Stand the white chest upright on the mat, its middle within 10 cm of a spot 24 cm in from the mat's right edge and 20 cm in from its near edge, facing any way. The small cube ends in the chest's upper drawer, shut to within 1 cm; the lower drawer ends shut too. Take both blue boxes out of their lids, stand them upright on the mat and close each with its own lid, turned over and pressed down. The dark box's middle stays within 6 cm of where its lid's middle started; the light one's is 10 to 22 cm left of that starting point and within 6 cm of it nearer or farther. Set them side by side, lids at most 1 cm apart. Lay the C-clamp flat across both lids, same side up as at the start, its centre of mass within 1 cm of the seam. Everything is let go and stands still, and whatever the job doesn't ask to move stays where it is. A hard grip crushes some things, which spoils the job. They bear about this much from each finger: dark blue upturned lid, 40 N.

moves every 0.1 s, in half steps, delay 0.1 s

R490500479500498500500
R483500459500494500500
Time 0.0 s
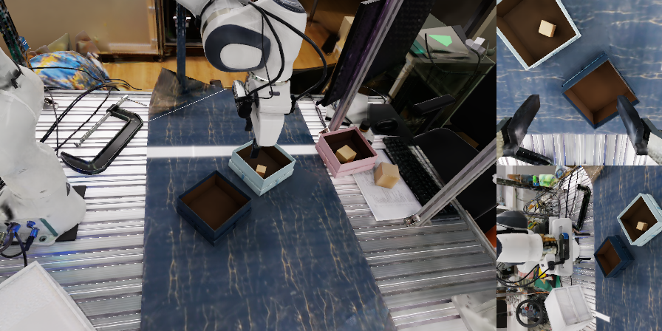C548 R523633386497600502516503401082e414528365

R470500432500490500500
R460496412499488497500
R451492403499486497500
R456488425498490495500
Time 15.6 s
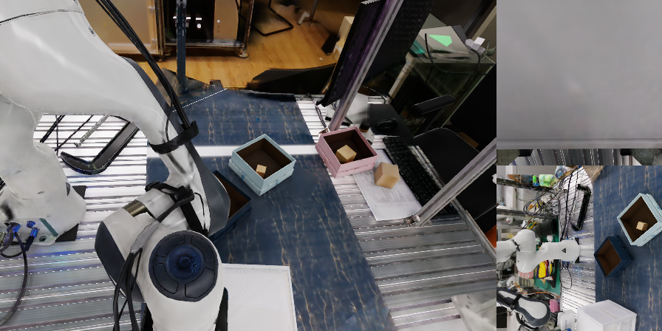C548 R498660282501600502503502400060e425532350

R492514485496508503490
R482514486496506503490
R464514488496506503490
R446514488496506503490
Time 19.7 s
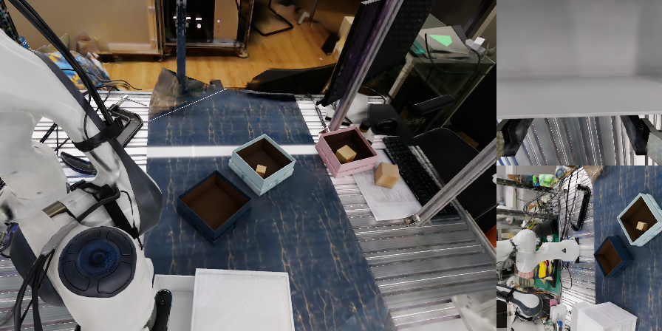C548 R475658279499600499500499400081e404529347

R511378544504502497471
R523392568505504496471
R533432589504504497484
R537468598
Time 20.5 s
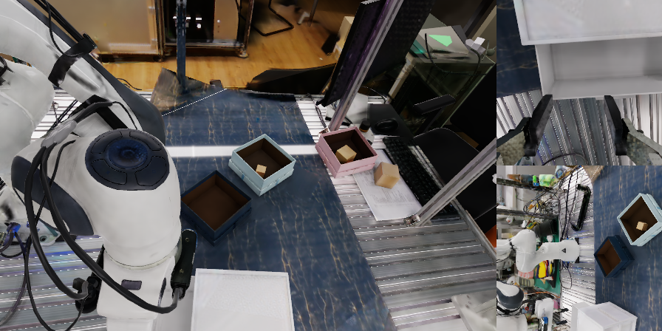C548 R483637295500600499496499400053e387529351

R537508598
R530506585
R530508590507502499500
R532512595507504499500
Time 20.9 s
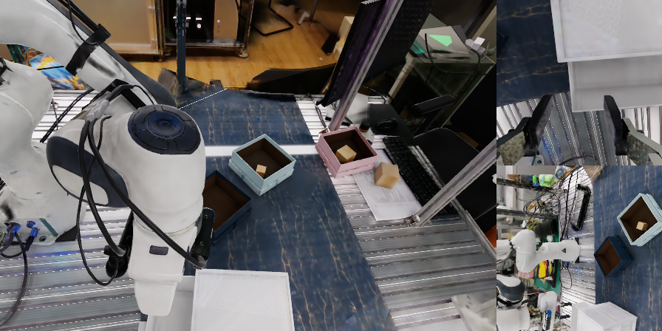C548 R489638305500600497495497400053e388529352

R538514605507504499500
R530514590507504499500
R533518592507504499500
R535522593507504499500
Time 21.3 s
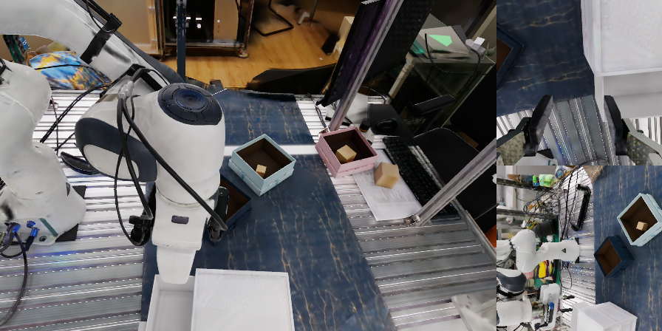C548 R494638316500600497493497400053e389529352

R540528602507504499500
R533528585506502501500
R534534586508504502500
R538538587507504504500
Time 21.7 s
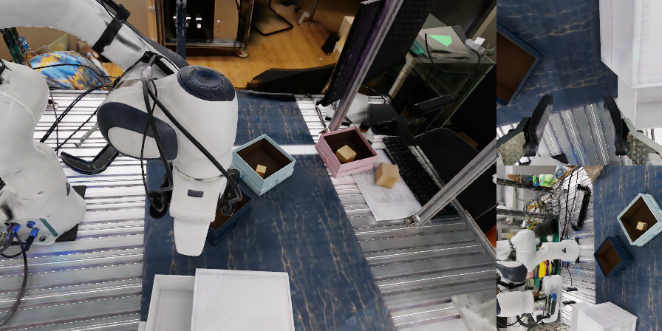C548 R498638327501600497492497400053e390529353

R545542596507504504500
R537540580505504503500
R541540582504504505500
R543540583504504505500
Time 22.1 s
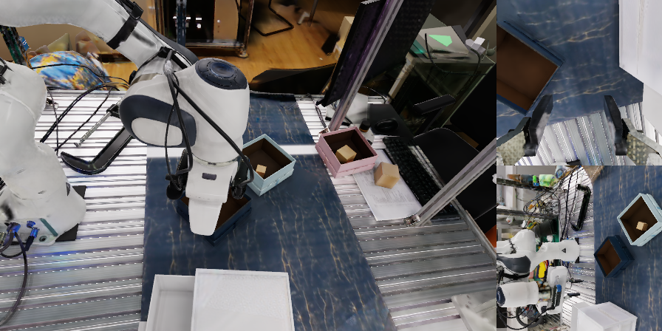C548 R503641337502600498490498401053e395528354

R549540593504506505500
R544536577504504505500
R546538580504504505500
R547540583504504505500
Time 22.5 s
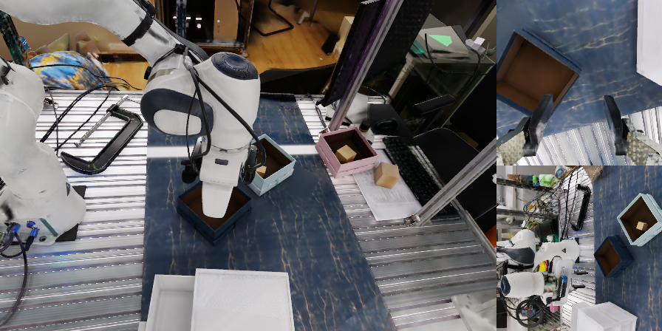C548 R508644348502600498488498401053e401528356

R550542594504506505500
R542538580504504505500
R543540583506504505500
R544540584506504505500
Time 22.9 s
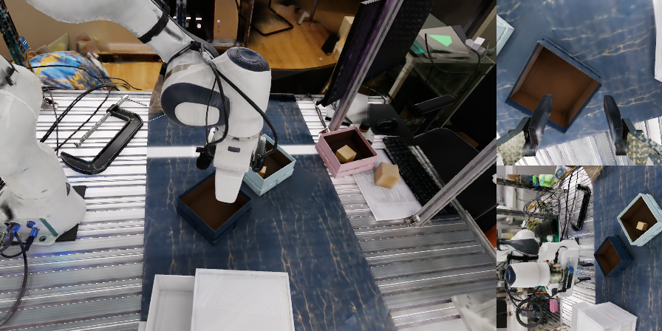C548 R513646358502600498487498401053e407528359

R549542593504506505500
R542540580504506505500
R542542585504504505500
R542544587504504505500
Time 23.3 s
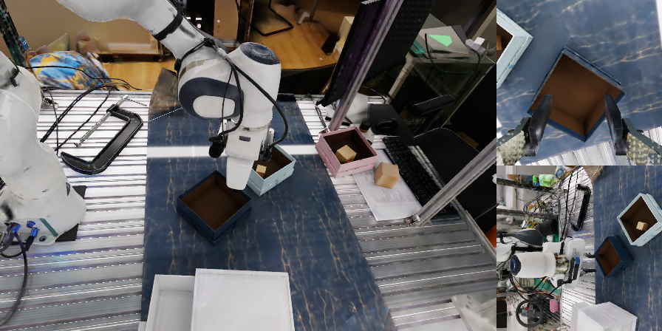C548 R518649368502600498485498401053e414528362

R548546595504506505500
R539544581506506505500
R540546584506504505500
R542548587506504505500
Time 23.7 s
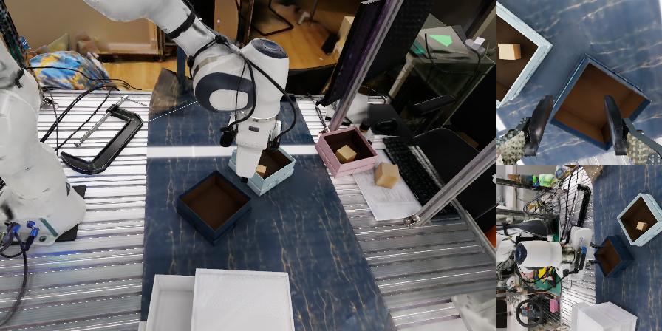C548 R524651378502600498483499401053e421530365

R545550596504506505500
R535546581503504506500
R535552584503504506500
R537558585505504507500
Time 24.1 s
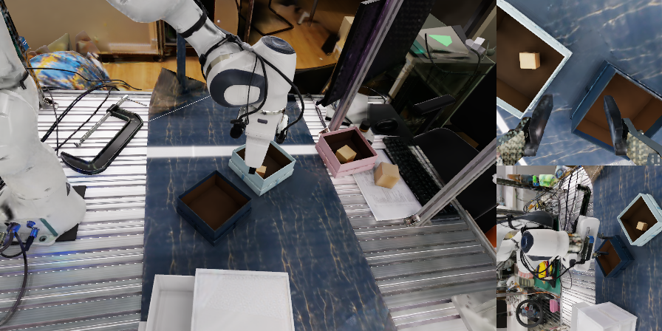C548 R529654388502600498482499402053e428532369

R538560587506504505500
R537564585506504505500
R532566577503504506500
R526564567503504506500
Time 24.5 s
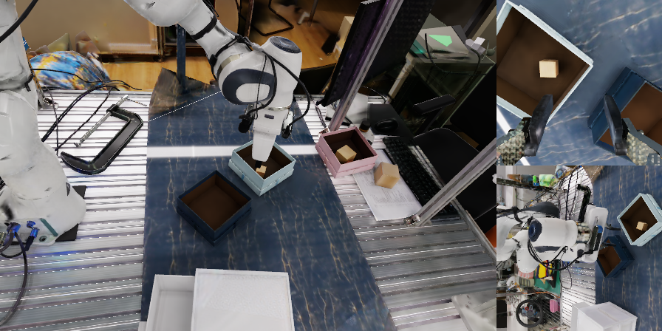C548 R534658398502600498481499402053e435535373

R521558558503502506500
R516552551504502505500
R510544541504502505500
R506542537504502505500
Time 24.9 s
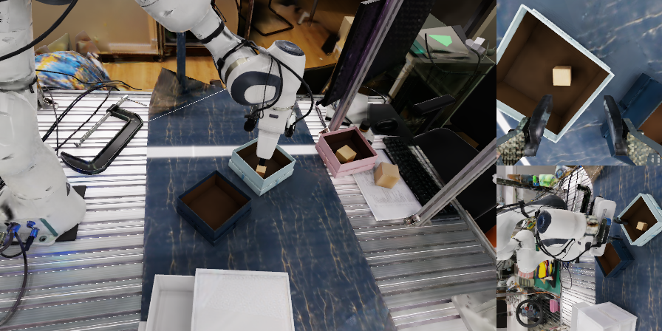C548 R538663403502600498480498402053e440538376

R504540536506502505500
R504540536506502505500
R504542536506502505500
R503544538504502505500
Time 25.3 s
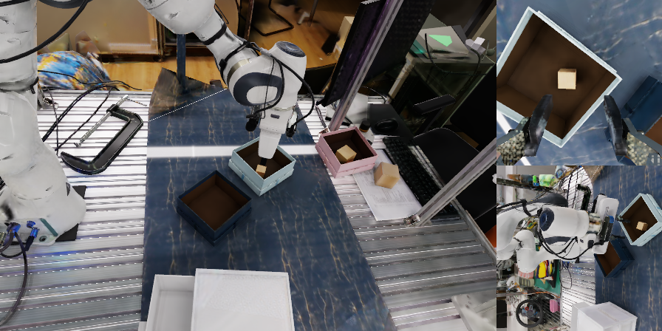C548 R539664405502600498480499402053e442540377

R501544537504502505500
R499540533504502505500
R499536529503502506500
R497534523503502506500
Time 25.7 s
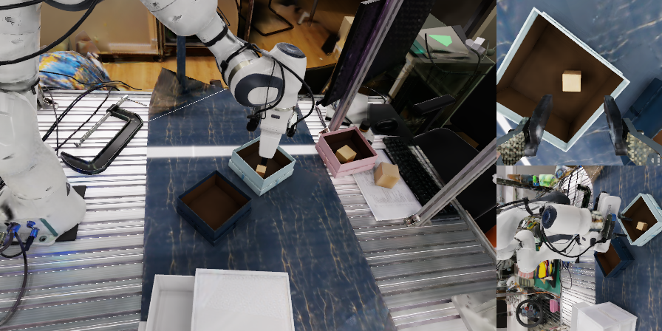C548 R540666407502600498480499402053e443541378

R497532523503502506500
R495532522503502506500
R493532521503502506500
R494528520503500506500
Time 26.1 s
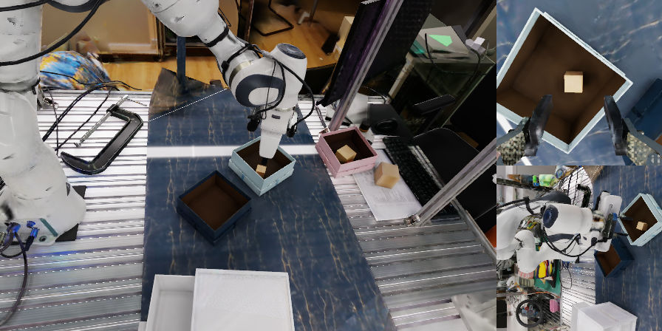C548 R540667408502600499479499402053e444541379

R497520514
R501510507
hold
R499494497
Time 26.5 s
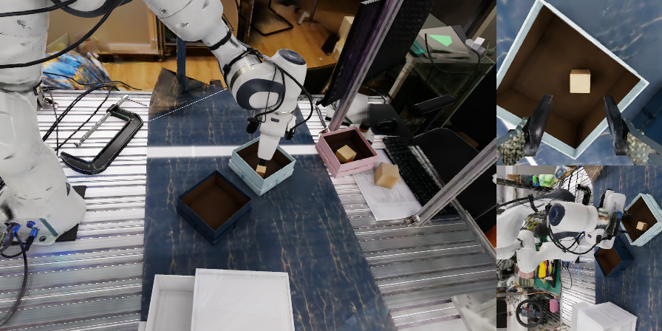C548 R539671410500600500478499402053e446543380

R497492496
R496494495
R494494495
R494494495
